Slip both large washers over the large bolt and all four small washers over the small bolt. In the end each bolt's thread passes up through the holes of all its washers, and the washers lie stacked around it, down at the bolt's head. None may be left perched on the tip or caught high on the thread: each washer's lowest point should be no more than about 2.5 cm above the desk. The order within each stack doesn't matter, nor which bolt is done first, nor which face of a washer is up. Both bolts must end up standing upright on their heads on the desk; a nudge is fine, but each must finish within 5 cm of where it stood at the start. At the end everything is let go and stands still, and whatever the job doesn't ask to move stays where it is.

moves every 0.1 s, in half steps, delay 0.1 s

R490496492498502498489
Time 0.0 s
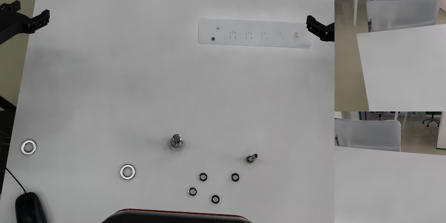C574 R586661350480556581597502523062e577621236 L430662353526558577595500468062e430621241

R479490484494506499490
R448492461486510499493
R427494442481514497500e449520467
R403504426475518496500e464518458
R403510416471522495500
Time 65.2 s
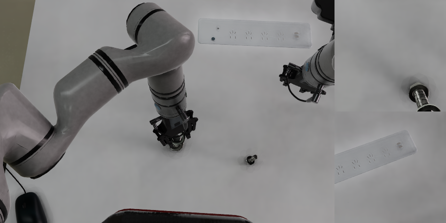C574 R568665312510597522592500460028e601578262 L509682286511597478588500547035e460600269

L501502504
L498504502
L500504498
hold
Le493496505
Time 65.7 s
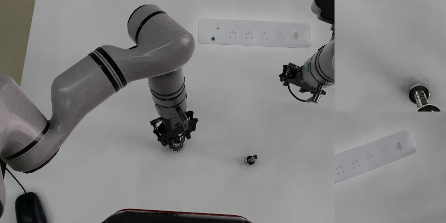C574 R568665312510597522592500460028e601578262 L509682286512597479588500547035e459599271

Le493496505
hold
hold
hold
hold
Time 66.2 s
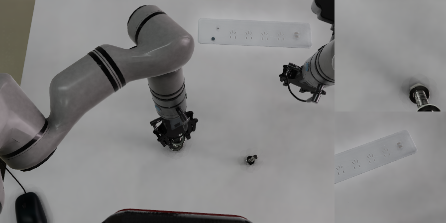C574 R568665312510597522592500460028e601578262 L509682286512597478588500547035e459598271

hold
hold
hold
hold
L498502502
L498506502
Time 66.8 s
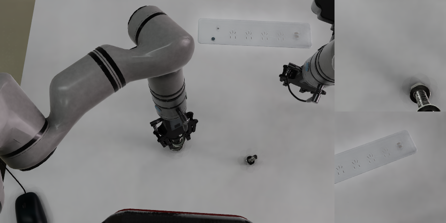C574 R568665312510597522592500460028e601578262 L509683285512597478588500547035e459598271

L498506500
L500506500
L502506498
L502508498e493492507
L500510498e493490507
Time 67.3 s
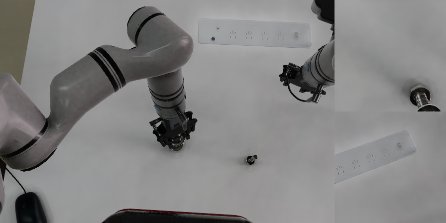C574 R568665312510597522592500460028e601578262 L509685285511597478589501547035e459598271

L501506504
L500510502
L502514500
L502516498
L502516498
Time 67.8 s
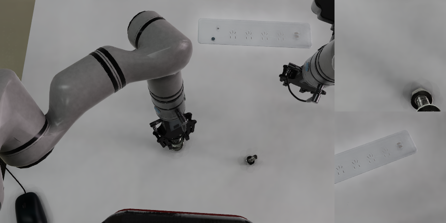C574 R568665312510597522592500460028e601578262 L509687286512597478588500547035e459597272

L502516498
L502516498e499494504
L502516498e499492504
L503512504
L500514502
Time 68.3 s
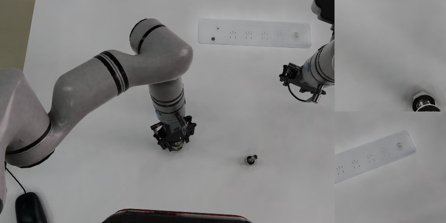C574 R568665312510597522592500460028e601578262 L509691286511597478588500547035e460597272

L502516498
L501516496
L501516496
L502510498
L502504498
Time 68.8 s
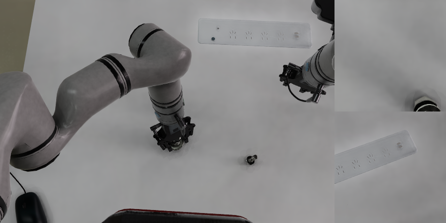C574 R568665312510597522592500460028e601578262 L509694286512597478588500548035e461597271

Le495494505
Le495494505
L502498502
hold
hold
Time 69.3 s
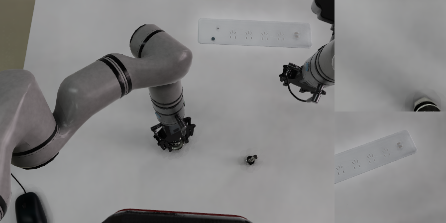C574 R568665312510597522592500460028e601578262 L509694286511597478588500547035e462597272

hold
hold
hold
hold
hold
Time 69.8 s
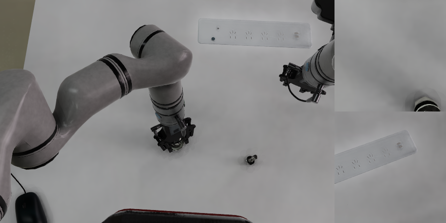C574 R568665312510597522592500460028e601578262 L509694286512597478588500547035e461597272

L500500500502500500514
L500498500502500500511
L498486500500500500507
L498472500
L500436502
